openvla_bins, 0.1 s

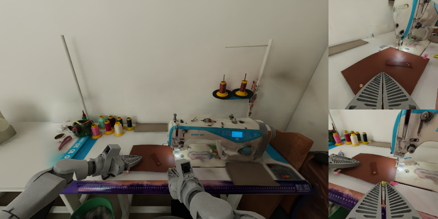R 33 284 607, -25 11 96, 96 -13 26, 7. L -135 268 721, 67 13 74, 67 35 -66, 0. Base. Camera 583, 0 -89 -45

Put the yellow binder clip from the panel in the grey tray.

133 128 128 128 128 128 0 128 128 128 128 128 128 0 128 128 128
